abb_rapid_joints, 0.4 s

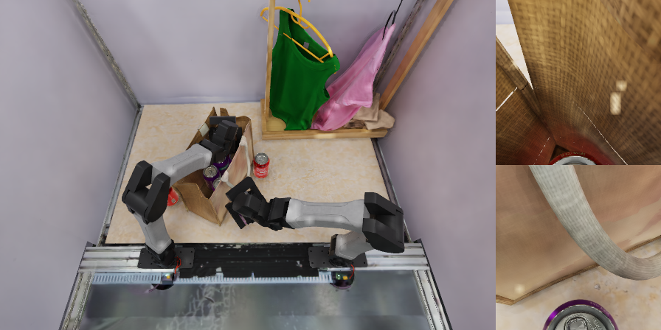R joints 73 83 51 -18 23 24, 146 15 89, 54 45 -71, 65 -76 1, 73. L joints -34 104 73 -11 -24 -22, 421 88 100, 78 -4 -62, -3 -100 2, 74. Camera -159 -17 942, 50 3 -86, 0 -100 -3
T_ROB_R: MoveAbsJ [73.5,83.2,51.0,-18.2,23.0,24.3], vmax, fine, tool0;
T_ROB_R: g_MoveTo 73.5;
T_ROB_L: MoveAbsJ [-33.9,104.5,72.9,-11.3,-23.8,-22.0], vmax, fine, tool0;
T_ROB_L: g_MoveTo 74.0;

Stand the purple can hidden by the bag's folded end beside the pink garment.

T_ROB_R: MoveAbsJ [73.6,83.1,51.2,-18.3,23.3,24.6], vmax, fine, tool0;
T_ROB_R: g_MoveTo 46.3;
T_ROB_L: MoveAbsJ [-34.0,104.7,71.2,-11.9,-23.9,-22.0], vmax, fine, tool0;
T_ROB_L: g_MoveTo 45.4;
